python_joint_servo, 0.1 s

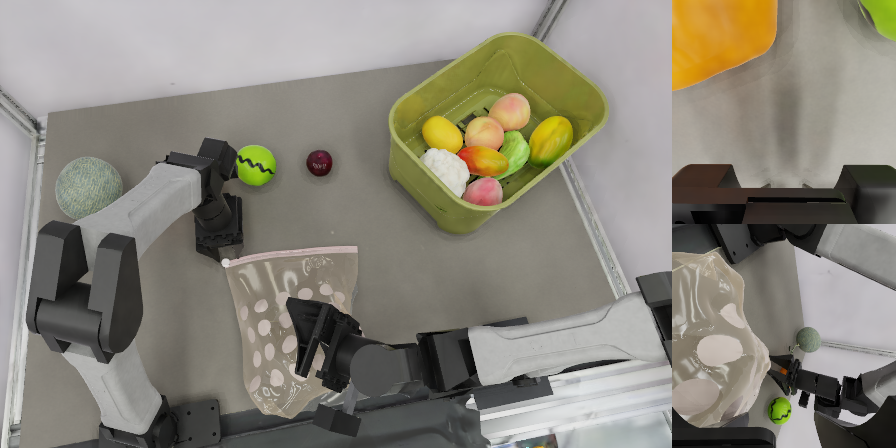R joints 87 70 31 11 24 -78, 127 29 154, 45 78 -43, 21 37 90, 72. L joints -23 116 78 -54 0 -20, 288 164 15, -2 0 -100, -6 -100 0, 36. Camera -10 10 826, 37 -8 -92, -19 -98 1
right.servo_j([1.513, 1.218, 0.536, 0.198, 0.416, -1.358])
right.gripper.move(0.072)
left.servo_j([-0.401, 2.023, 1.370, -0.936, 0.004, -0.350])
left.gripper.move(0.036)

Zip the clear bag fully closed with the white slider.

right.servo_j([1.515, 1.229, 0.506, 0.179, 0.410, -1.346])
right.gripper.move(0.074)
left.servo_j([-0.396, 2.012, 1.358, -0.936, 0.004, -0.345])
